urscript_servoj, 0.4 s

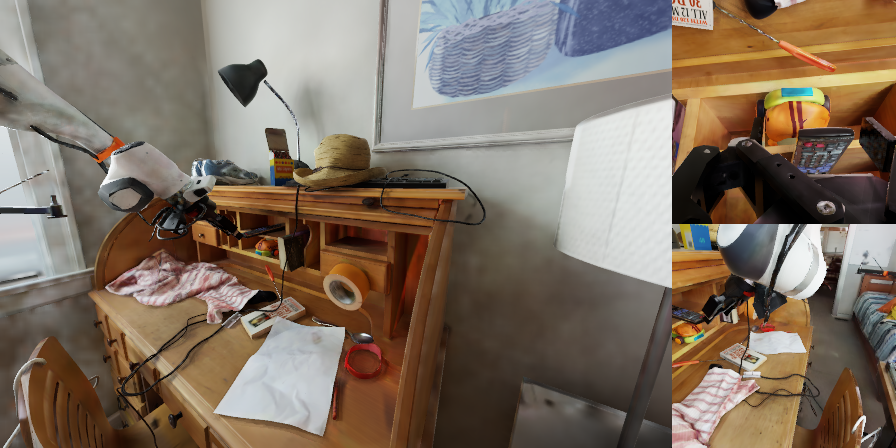R joints 60 18 -42 -128 60 185 -37, 661 103 260, 68 0 -74, 3 100 2, 72. Camera 318 -598 435, 77 61 -19, 62 -79 1
servoj([1.0446, 0.3073, -0.7330, -2.2399, 1.0538, 3.2236, -0.6406])
rq_move(45)

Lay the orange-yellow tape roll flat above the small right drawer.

servoj([1.0087, 0.3389, -0.8204, -2.2532, 1.0277, 3.0265, -0.5803])
rq_move(47)
